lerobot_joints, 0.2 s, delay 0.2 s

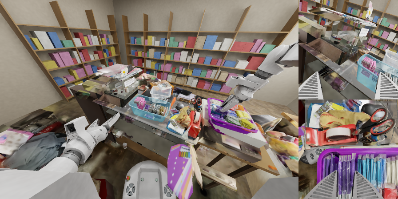R joints 82 -73 -163 -89 35 -28 70, 343 -473 208, 10 18 -98, 88 -47 0, 33. L joints 140 -18 -9 -168 -16 30 -12, 236 260 208, 95 0 -33, 11 -95 31, 119. Base. Camera -95 26 593, 80 0 -60, 1 -100 2
{"right_j1.pos": 82.0, "right_j2.pos": -73.5, "right_j3.pos": -163.4, "right_j4.pos": -89.3, "right_j5.pos": 35.3, "right_j6.pos": -27.7, "right_j7.pos": 69.6, "right_grip.pos": 28, "left_j1.pos": 140.5, "left_j2.pos": -18.3, "left_j3.pos": -8.9, "left_j4.pos": -168.4, "left_j5.pos": -15.9, "left_j6.pos": 30.3, "left_j7.pos": -12.0, "left_grip.pos": 99, "forward.pos": 0.0, "left.pos": 0.0, "turn_left.pos": 0.0}

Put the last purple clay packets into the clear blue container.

{"right_j1.pos": 81.7, "right_j2.pos": -71.8, "right_j3.pos": -161.7, "right_j4.pos": -92.2, "right_j5.pos": 37.4, "right_j6.pos": -31.5, "right_j7.pos": 68.4, "right_grip.pos": 24, "left_j1.pos": 140.5, "left_j2.pos": -18.3, "left_j3.pos": -8.9, "left_j4.pos": -168.4, "left_j5.pos": -15.9, "left_j6.pos": 30.3, "left_j7.pos": -12.0, "left_grip.pos": 99, "forward.pos": -0.2, "left.pos": -0.2, "turn_left.pos": 0.0}
